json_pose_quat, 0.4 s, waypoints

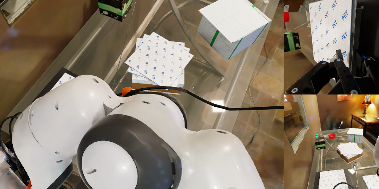R 422 440 40, 73 -45 -51, -44 26 -86, 27. Camera 151 201 801, 45 -6 -89, -3 -100 6
{"arm": {"position": [0.422, 0.440, 0.040], "rotation": [0.239, -0.431, 0.756, -0.432], "gripper": 0.027}}

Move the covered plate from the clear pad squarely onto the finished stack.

{"arm": {"position": [0.422, 0.439, 0.035], "rotation": [0.238, -0.434, 0.760, -0.421], "gripper": 0.012}}
